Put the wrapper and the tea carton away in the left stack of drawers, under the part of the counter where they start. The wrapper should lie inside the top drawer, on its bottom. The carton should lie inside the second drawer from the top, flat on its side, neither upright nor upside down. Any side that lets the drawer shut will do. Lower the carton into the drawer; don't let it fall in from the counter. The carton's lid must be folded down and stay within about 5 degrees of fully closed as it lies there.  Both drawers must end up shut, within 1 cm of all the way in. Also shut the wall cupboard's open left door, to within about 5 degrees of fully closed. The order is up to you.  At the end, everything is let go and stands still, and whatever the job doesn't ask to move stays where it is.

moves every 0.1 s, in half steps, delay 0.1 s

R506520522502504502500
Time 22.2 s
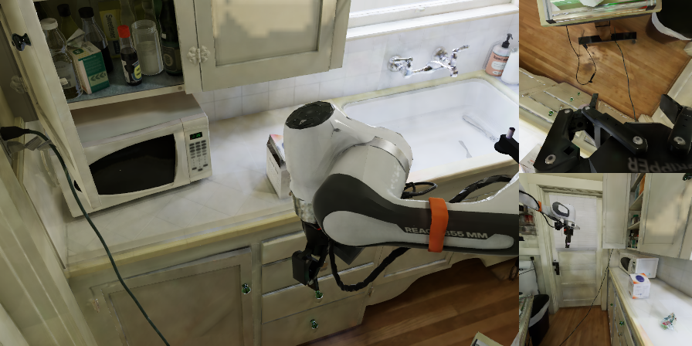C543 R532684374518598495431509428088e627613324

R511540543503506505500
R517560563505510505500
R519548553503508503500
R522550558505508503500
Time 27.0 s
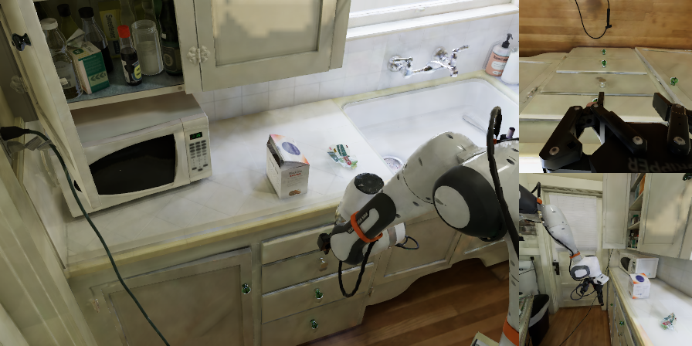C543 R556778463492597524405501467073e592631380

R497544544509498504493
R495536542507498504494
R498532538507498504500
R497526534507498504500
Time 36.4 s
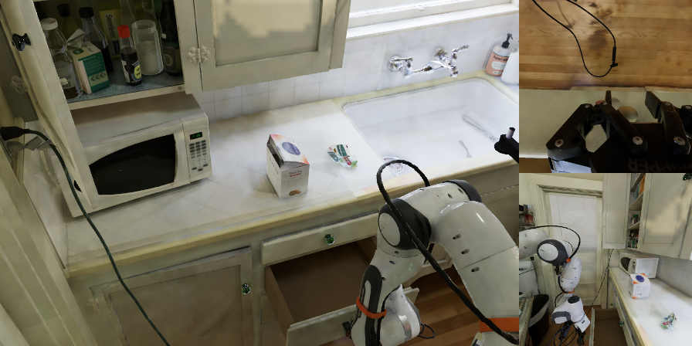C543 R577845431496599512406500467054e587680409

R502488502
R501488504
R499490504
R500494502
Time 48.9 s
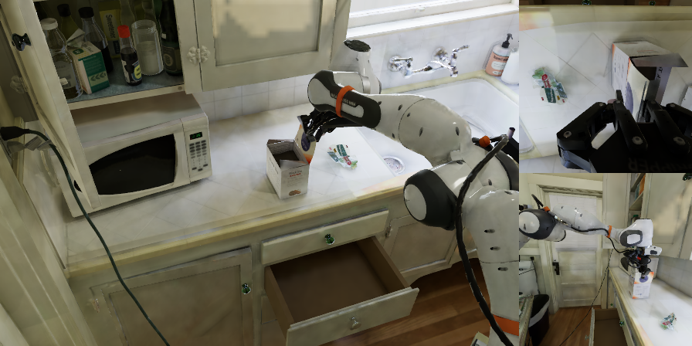C543 R539725526477596515406482470026e594656403

hold
hold
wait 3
R500500498500500500474
R500500498500500500474
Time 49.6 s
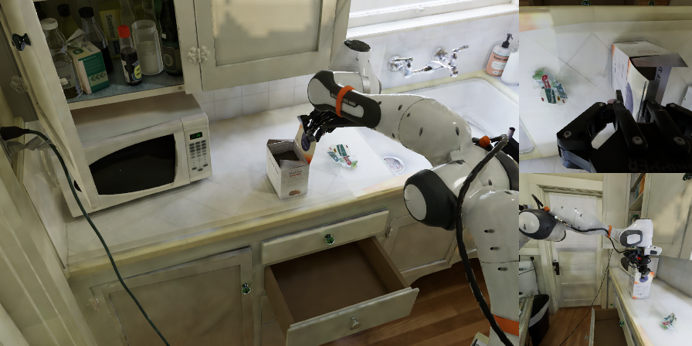C543 R539725526477596515406482471023e594656403

R500500498500500500477
R500500498500500500487
hold
hold
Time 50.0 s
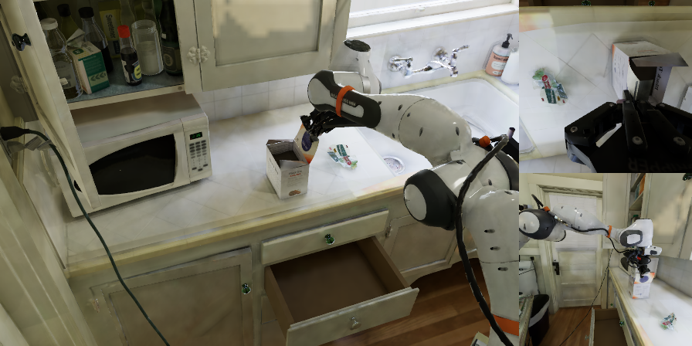C543 R539725526477596515406482471004e594656403

hold
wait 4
R478474489
R455450480
R450424458
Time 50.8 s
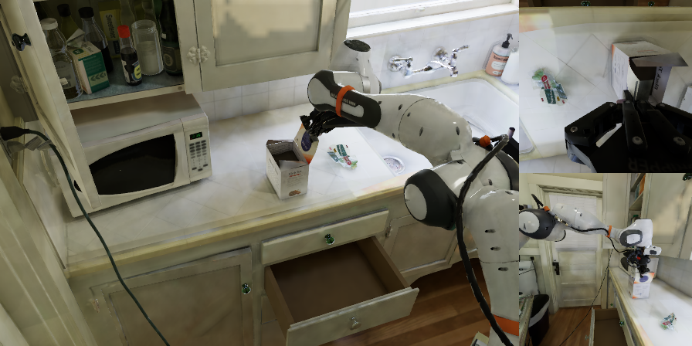C543 R537724525477596514406482471004e593654401

R456406439
R482418422501500494496
R507436411502500492496
R525456405503502488496
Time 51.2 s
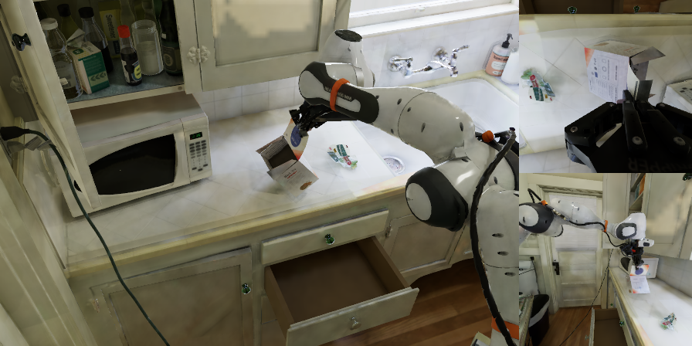C543 R530712515476596513407481470004e592646395

R535474405505502489496
R537486404507502487496
R542492403509500488496
R538492428508500490496
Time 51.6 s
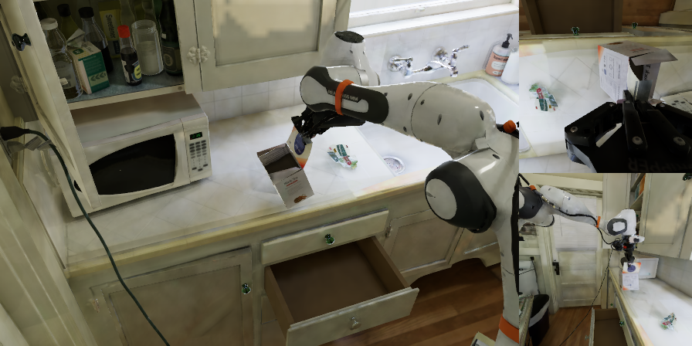C543 R532711501481597513406485469004e595633384

R538490428510502490496
R538488428511502488496
R537488422511502488496
R527486440510500490496
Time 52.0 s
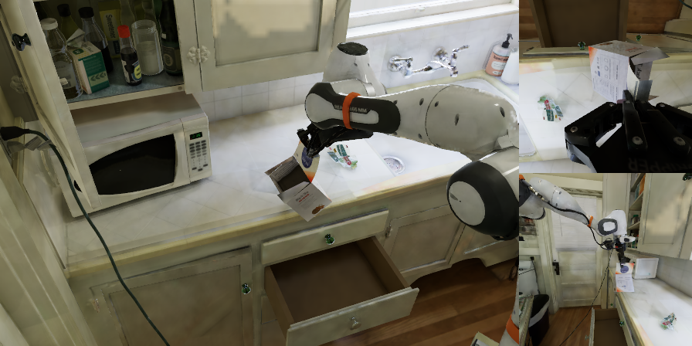C543 R537712488486598513405490469004e598625374

R526484438512500492496
R528482437512500492496
R532484429512500490496
R526482448512500492496
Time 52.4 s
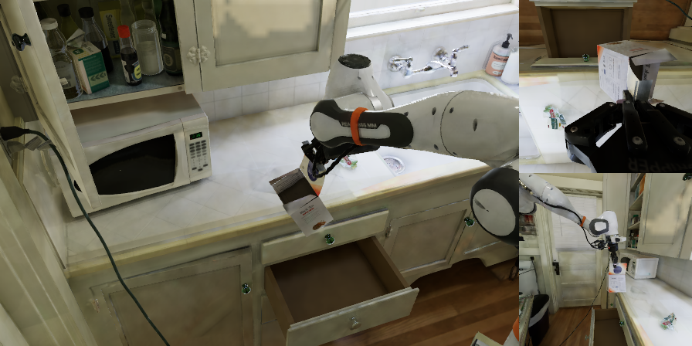C543 R540713476490599514405495468004e602620365

R523492450512500492496
R521504449512500492496
R523516443512500492496
R514510462511500494496
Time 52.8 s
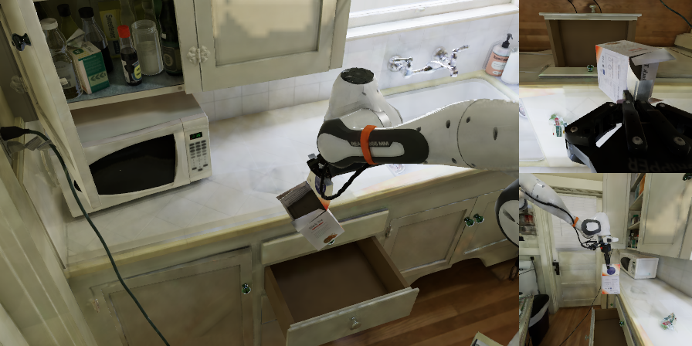C543 R543716465494599515405499468004e606616357

R509524475511500496496
R505538489513500499496
R503556495513500499496
R499542504511500498496
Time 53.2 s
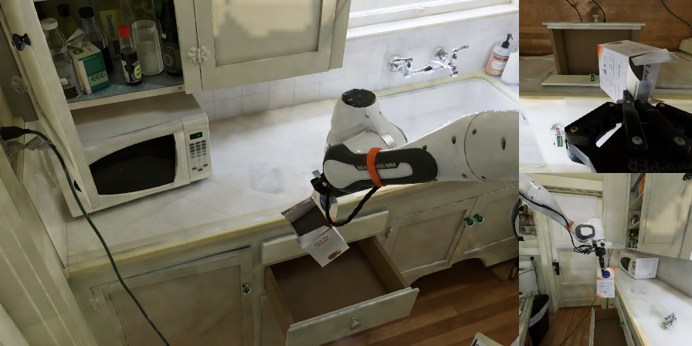C543 R546724457496599516405502468004e607615354

R495546513510500500496
R488552526510500500496
R485568533510500502496
R484554535508500500496
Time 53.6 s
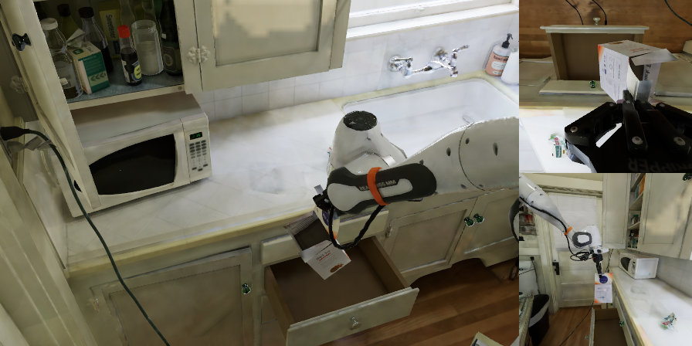C543 R547734454497598517405502468004e606616355

R484560537508498500496
R483564539508498500496
R483574539508500502496
R483558539508500502496
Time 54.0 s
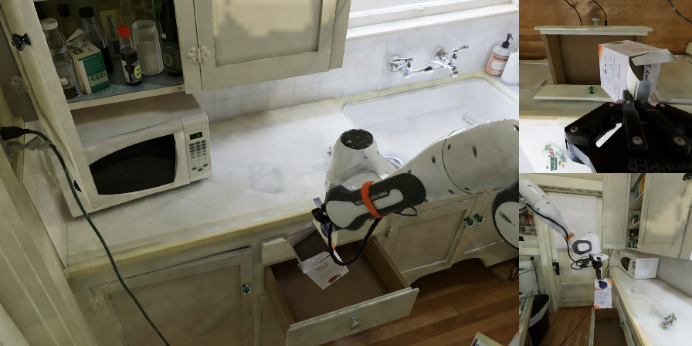C543 R547746454497599517405502468004e603618360

R483562539508500500496
R483566541508500500496
R485572542508500502496
R485560542508498502496
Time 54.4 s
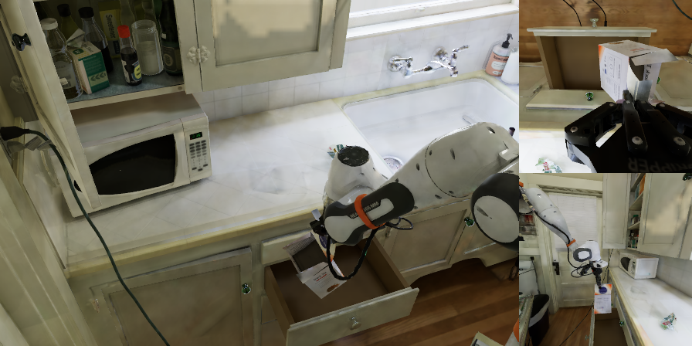C543 R547757454497599517405503468004e599621366

R485556542508498502496
R487546542508500500496
R487538542508500500496
R486532544508500500496
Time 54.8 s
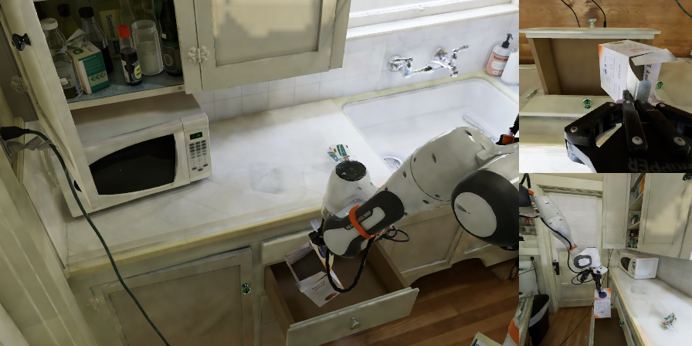C543 R547766453497599517405502468004e595625371

R484524546508498502496
R484518546508498502496
R484514548508498502496
R484514548508498500496
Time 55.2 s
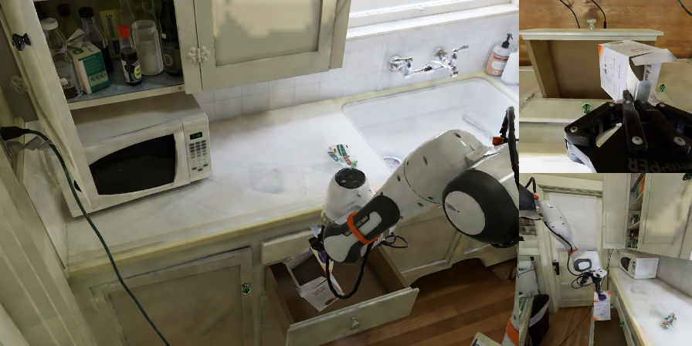C543 R547771453497599516405502468004e593627374

R484514548508498500496
R484514548508498500496
R482510547510498502496
R482504547510500502496
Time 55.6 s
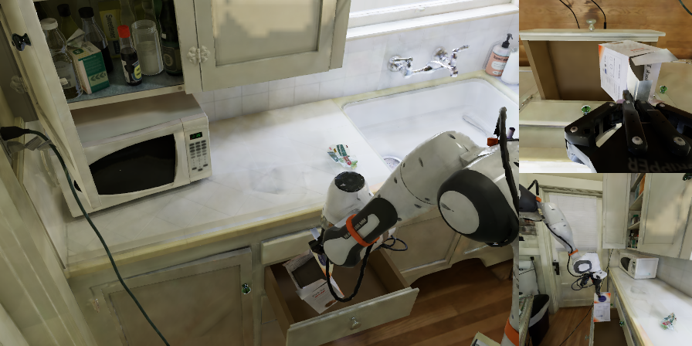C543 R547774453497599516405502468004e592628375

R482498547508500500496
R484494546508500500496
R484494546508498500496
R484494546508498500496
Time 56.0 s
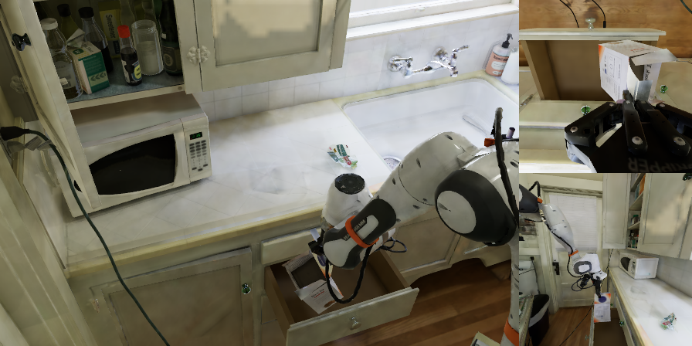C543 R547774454497598517405502468004e592629376

R485496540506498499496
R488498528
R493502515
R497502505
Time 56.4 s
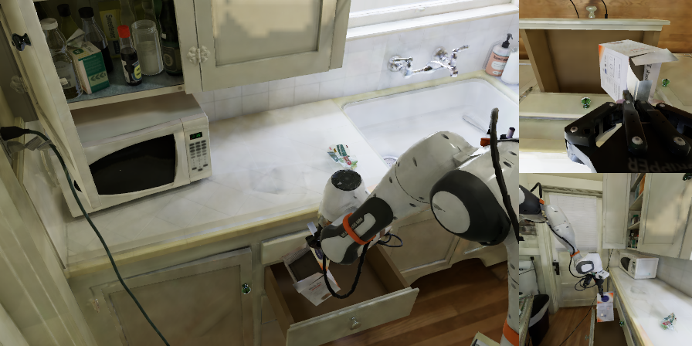C543 R545773459497598520405503468004e591630377

hold
R503498497
R503496497
R503496497
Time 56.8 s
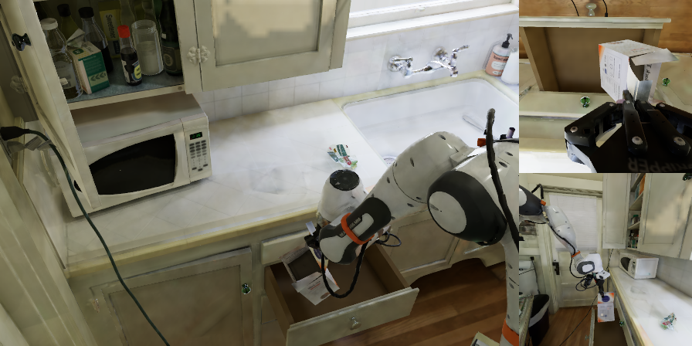C543 R545774459497598520405504467004e590631378

R503496497
R503496497
R503496497
R503496497
R503496497
R503526497
R503556497
R501586496
R500580498
R498590502
R494594507
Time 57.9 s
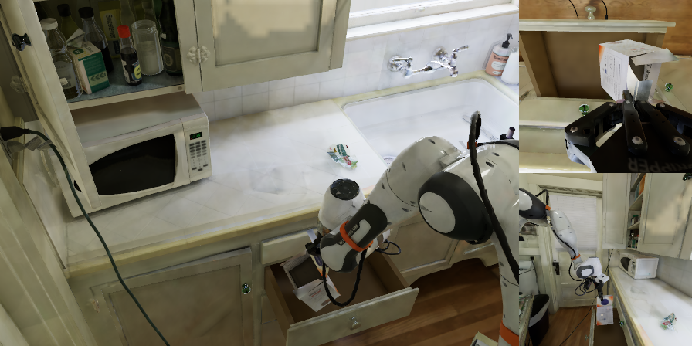C543 R546783457497598519406504467004e587635382

R492600510
R491582512
R497586516
R502592519
